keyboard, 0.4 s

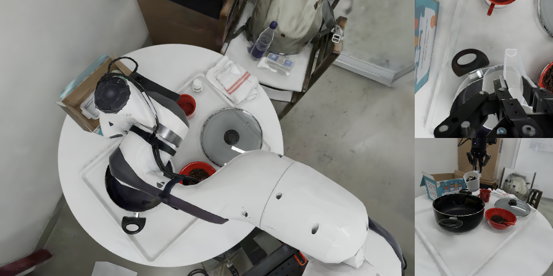R -163 744 161, 1 100 3, 88 0 -48, 25. Camera 981, 0 98 18, 100 0 0

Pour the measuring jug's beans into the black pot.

> a1 s1 x25
